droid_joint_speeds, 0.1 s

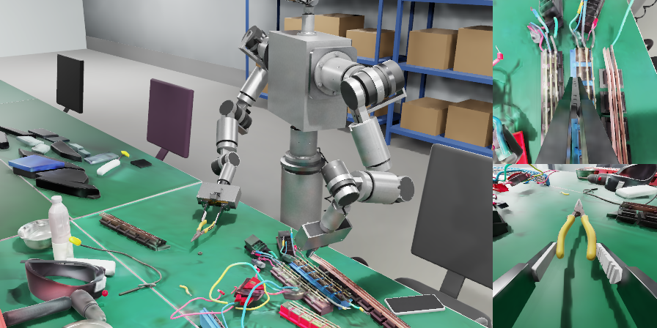R joints 129 -98 -22 38 -73 -20 -39, 383 53 51, 53 70 -48, 80 -61 0, 46. L joints -71 -75 67 -119 -55 106 87, 199 468 101, 7 -54 -84, -99 -12 0, 0. Camera 859 1738 899, -32 -88 -34, -94 34 0

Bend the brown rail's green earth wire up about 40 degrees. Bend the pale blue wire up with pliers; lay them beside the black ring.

[0.01, -0.02, -0.05, -0.04, -0.05, -0.01, 0.10, 0.98, 0.00, 0.00, 0.00, 0.00, 0.00, 0.00, 0.00, 1.00]
